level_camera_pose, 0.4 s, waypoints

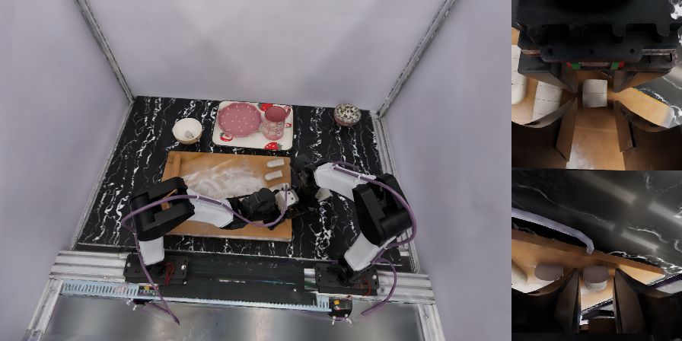R 138 903 367, -13 99 -7, 40 -1 -92, 44. L 110 898 354, 74 58 33, 40 0 -92, 45. Camera 934, 2 86 51, 100 -2 0
R535726342487599493540499408044 L527725338574558533540500408045

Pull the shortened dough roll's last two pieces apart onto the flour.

R535726342487599493540499408045 L528724339575557533541500409045
